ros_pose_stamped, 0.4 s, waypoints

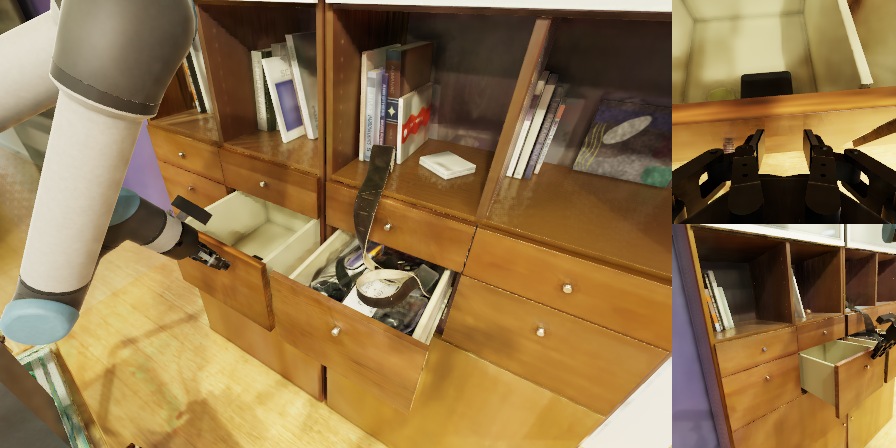R 446 -5 198, 57 6 -82, 9 -100 -1, 35. Camera 205 -594 708, 61 55 -57, 68 -73 1
pose: {position: {x: 0.4464, y: -0.0052, z: 0.1977}, orientation: {x: -0.954, y: -0.044, z: -0.298, w: 0.018}}
gripper: {position: 0.0355}

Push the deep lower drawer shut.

pose: {position: {x: 0.4742, y: -0.0011, z: 0.1995}, orientation: {x: -0.953, y: -0.046, z: -0.301, w: 0.016}}
gripper: {position: 0.0354}
